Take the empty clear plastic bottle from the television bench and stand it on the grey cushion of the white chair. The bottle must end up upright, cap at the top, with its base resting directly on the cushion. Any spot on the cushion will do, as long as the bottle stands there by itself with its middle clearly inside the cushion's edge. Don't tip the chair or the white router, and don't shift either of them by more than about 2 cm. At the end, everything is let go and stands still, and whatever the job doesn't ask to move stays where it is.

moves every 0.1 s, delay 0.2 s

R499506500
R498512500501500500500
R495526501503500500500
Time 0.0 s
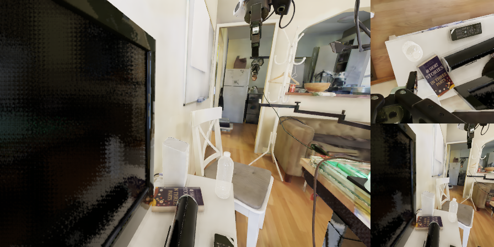C514 R557472380500596472455475414088e659402336

R492538501505500500500
R491547501507499500500
R492551501508499500500
R492551502508499500500
R493550502508499500500
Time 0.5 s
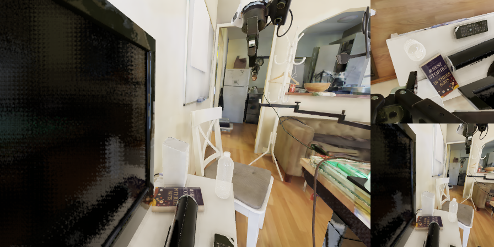C514 R555482380499597475455477414088e658402336

R493549502508499499500
R493549502508500499500
R492549502508500499500
R492550502508500500500
R492550502508500500500
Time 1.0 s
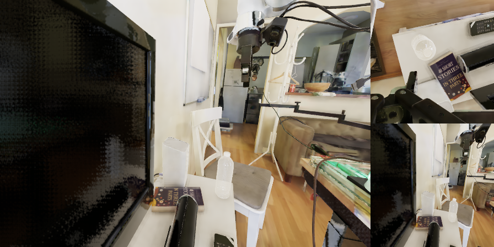C514 R553501380500598482456484411088e654402337

R493550502508500500500
R493549502508501499500
R492549502508501499500
R492549502508500499500
R492550502508500500500
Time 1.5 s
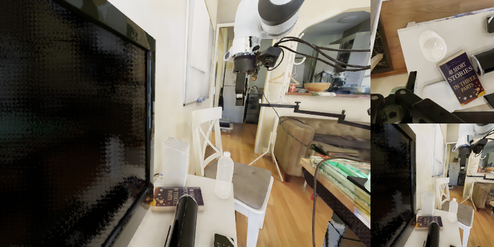C514 R551520380500599489457490410088e647402339

R492551502508500500500
R493548502507500500500
R494536502505501499500
R495530501504501500500
R494525502503501500500
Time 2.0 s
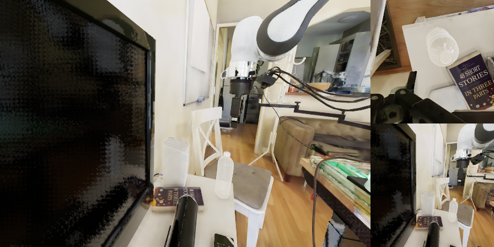C514 R549538380500600497457497410088e636403341

R495522501
R496520501
R496518501
R496515500
R496513500
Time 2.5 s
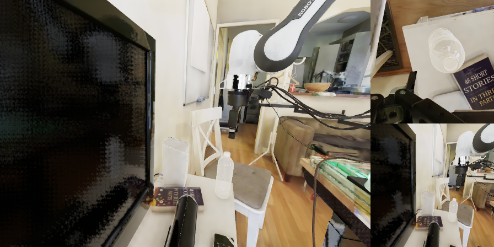C514 R548547381501600499457499410088e629405344

R496512499
R496511499
R496511499
R496508499
R496505499
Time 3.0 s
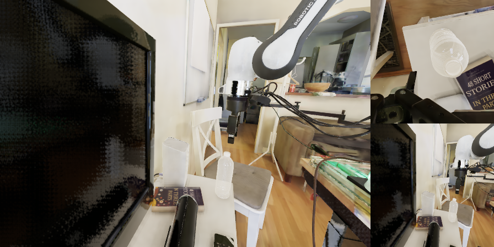C514 R548551381501600499457500410088e625406345

R496503498
R495501498
R496501498
R498501499
hold
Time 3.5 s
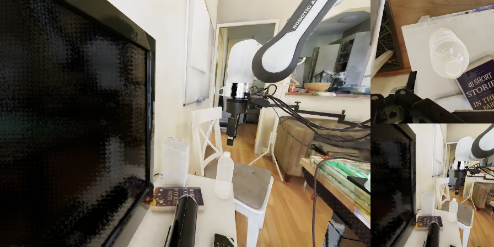C514 R548552381500600500457500410088e624407345

hold
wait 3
R498510502
R495521502
R496530502
R496536501
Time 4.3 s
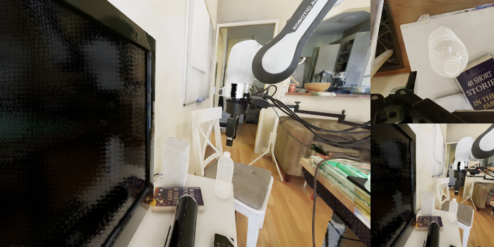C514 R547553381500600500456500410088e623407345

R496532501
R496527501
R495516502499500500460
R494507503499500501460
R494502503499500501460
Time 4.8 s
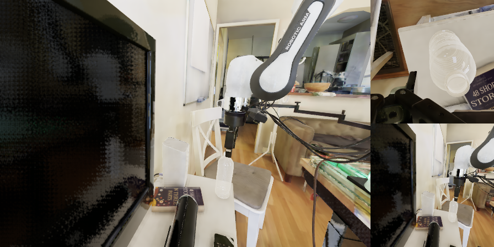C514 R547564380501600501457501410086e615411348

R495499503499499501460
R496499502499499500460
R496499502499499500460
R497499502499499500460
R499500501499499500468
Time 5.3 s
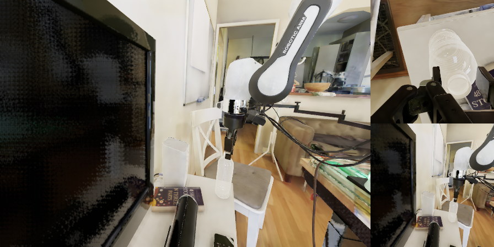C514 R547566381500600501456501410038e613412348

R501501501499499499474
R501501501499500499474
R502500500499500499474
R502500499
R502500499
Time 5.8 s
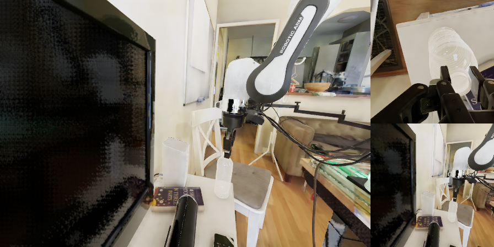C514 R546566381499600500457500410026e612412348

R502500499
hold
R501491499
R501482499
R501469499
